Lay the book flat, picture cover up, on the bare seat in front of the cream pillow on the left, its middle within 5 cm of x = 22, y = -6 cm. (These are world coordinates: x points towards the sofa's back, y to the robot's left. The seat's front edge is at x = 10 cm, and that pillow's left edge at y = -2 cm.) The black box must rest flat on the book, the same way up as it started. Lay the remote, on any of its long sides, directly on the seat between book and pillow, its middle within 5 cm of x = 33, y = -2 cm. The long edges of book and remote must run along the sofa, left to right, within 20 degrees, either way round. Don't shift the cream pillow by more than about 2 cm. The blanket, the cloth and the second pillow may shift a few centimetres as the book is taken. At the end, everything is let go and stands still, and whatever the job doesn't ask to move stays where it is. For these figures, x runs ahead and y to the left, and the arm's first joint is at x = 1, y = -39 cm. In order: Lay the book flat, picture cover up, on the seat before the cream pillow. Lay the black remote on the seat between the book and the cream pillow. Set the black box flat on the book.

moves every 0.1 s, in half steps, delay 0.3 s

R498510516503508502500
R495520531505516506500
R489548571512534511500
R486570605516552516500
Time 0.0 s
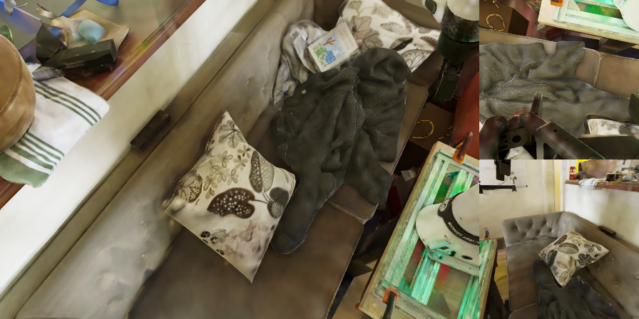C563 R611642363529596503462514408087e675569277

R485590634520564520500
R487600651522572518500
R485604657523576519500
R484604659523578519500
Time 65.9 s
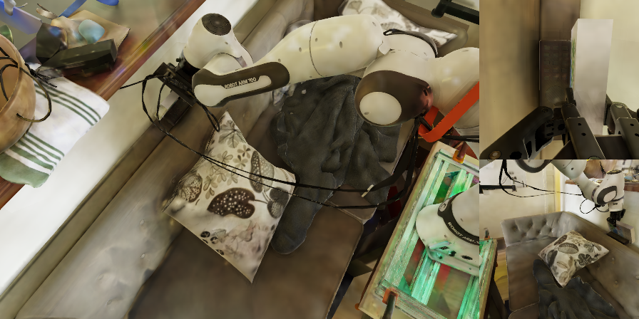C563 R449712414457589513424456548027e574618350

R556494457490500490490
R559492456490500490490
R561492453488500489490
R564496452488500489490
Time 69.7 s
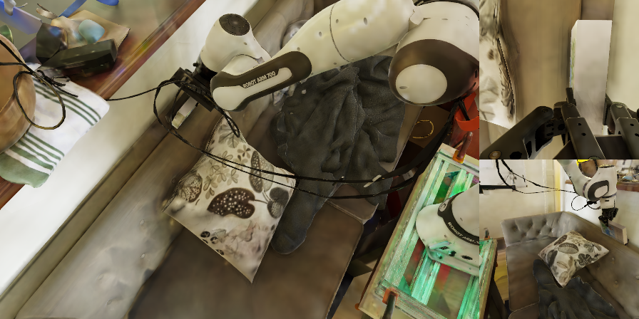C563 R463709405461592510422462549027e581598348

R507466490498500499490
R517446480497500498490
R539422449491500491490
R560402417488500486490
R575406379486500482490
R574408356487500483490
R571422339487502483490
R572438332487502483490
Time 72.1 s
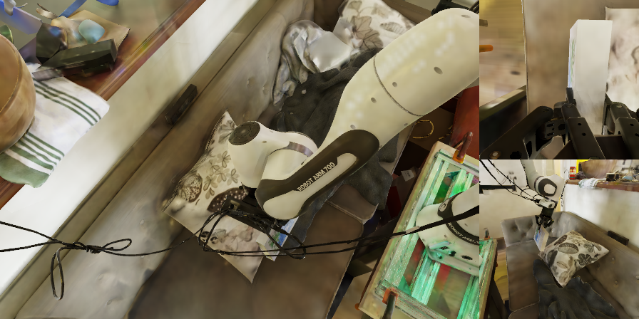C563 R528725303529591470423541549027e588575321

R521598379487504491490
R517600377485504489490
R505598387486504492490
R492598398487506493490
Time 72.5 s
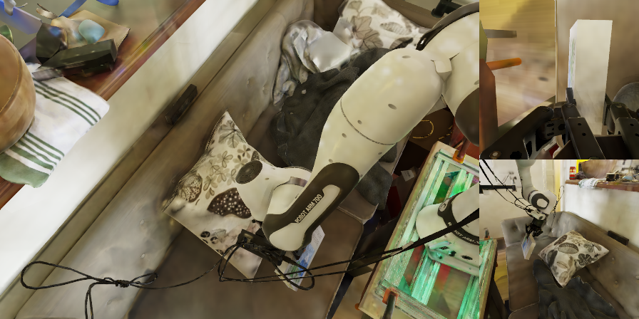C563 R542741286541584463429554545027e578585320

R470594422490506497490
R454592440492506501490
R443590452492506504490
R438590460492506504490
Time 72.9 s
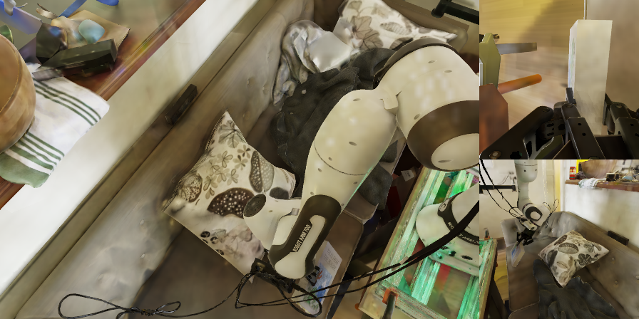C563 R553756271550576459436565541027e568599319

R440588464494506505490
R440586467495504504490
R442570471494504505490
R440552474495502506490
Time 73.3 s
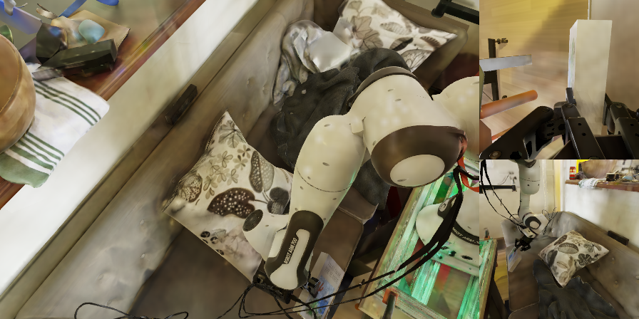C563 R555769266553572455440569540027e562613319

R440528481496502509490
R439508486496500509490
R440496491497500510490
R441490492497500510490
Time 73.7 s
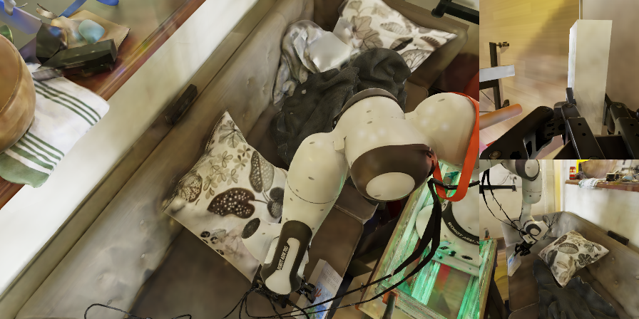C563 R555780263554570454442571540027e560623318

R446490493497500510490
R447490494497500510490
R456490493497500508490
R470490493496500505490
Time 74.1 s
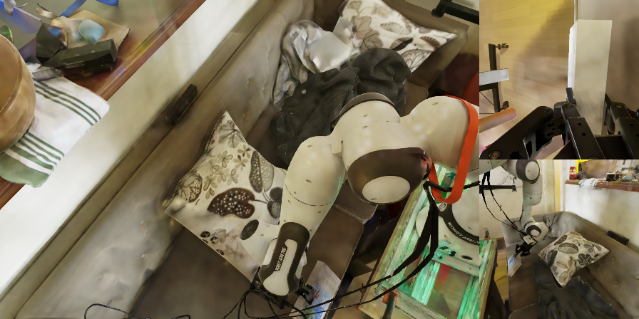C563 R553780262553571453441571540027e559625317

R486490495
R497494498
R503494500
R504496501
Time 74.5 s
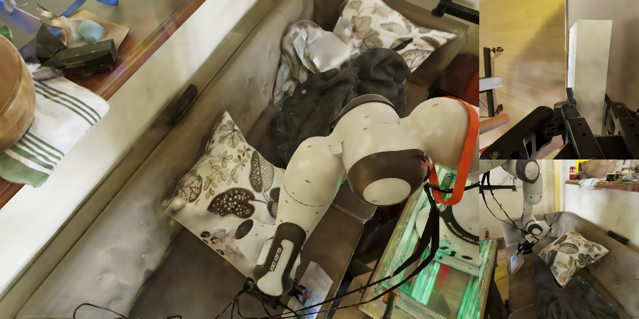C563 R547780262551572453439569539027e559625317

R504496501
R503496502
R503496502
R503496502
R503496502
R503496502
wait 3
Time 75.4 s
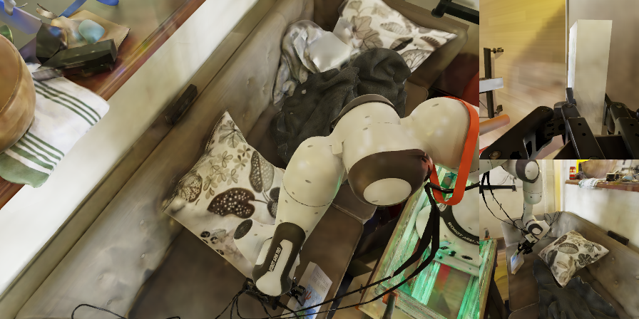C563 R547779261551572453439569539027e559625317

hold
hold
hold
hold
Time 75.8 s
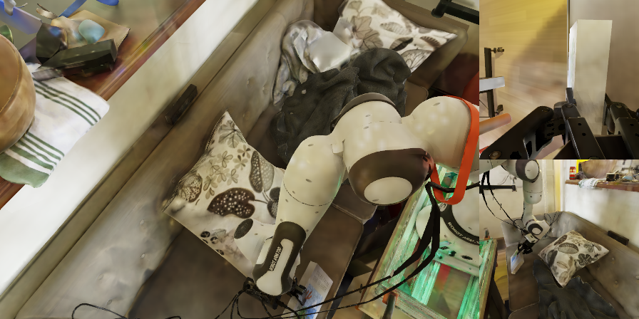C563 R548779262551572452439569539027e559624317

hold
R500508497
R498514499501498498490
R498516499
R498522499
R498528499501498496490
R498530499
R497534500502496494490
R496538502504496495490
R495538504504496495490
R495542504504496495490
R495542504504496495490
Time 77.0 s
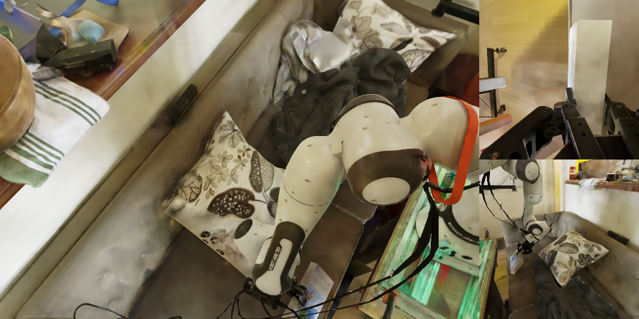C563 R548780261552570452441571538027e559626317

R495540504505496496490
R496542505506494495490
R496542505506494495490
R495540506506494495490
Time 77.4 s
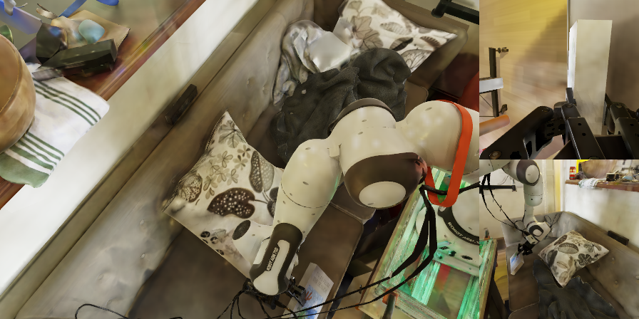C563 R548782261553569451441572538027e559628316

R495536506505496496490
R497532508505496496490
R497530508507496497490
R499528509507496497490
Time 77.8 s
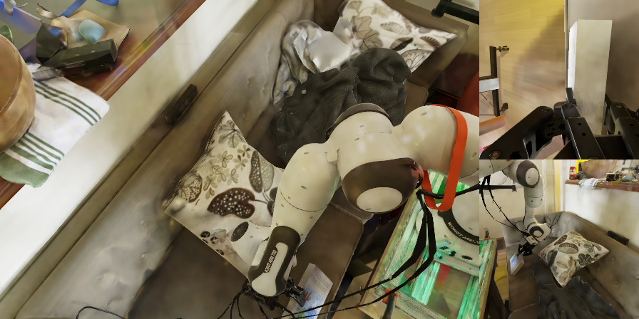C563 R548784261555569452442572537027e558631316

R499528509507496497490
R499528509507496497490
R498526506506498499490
R500500500500500500490
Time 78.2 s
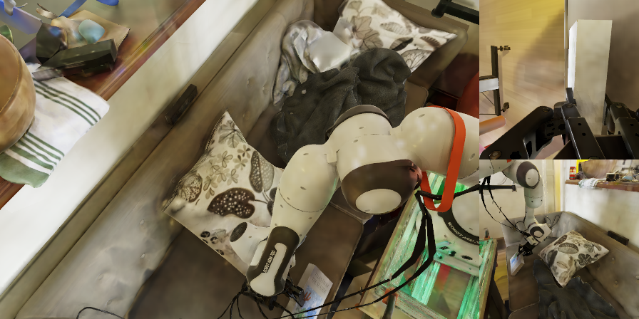C563 R548784261556568452442573537027e558632315

R500500500500500500490
hold
hold
R499502502500500500538
